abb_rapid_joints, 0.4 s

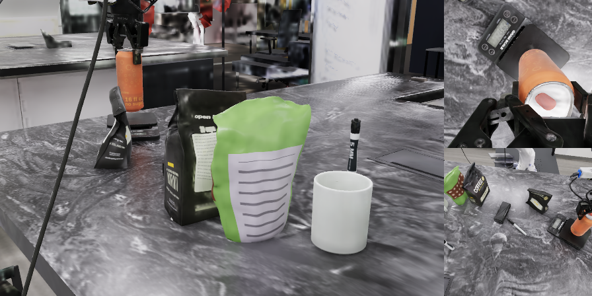R joints 23 13 -3 -88 1 101 16, 592 219 183, 0 1 -100, -4 100 1, 66. Camera -184 -829 354, 70 65 -30, 68 -73 0
MoveAbsJ [22.9,12.8,-3.4,-88.0,1.4,101.0,16.1], vmax, fine, tool0;
g_MoveTo 65.5;

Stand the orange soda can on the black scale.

MoveAbsJ [23.4,13.2,-3.4,-89.9,0.6,103.3,17.4], vmax, fine, tool0;
g_MoveTo 25.4;
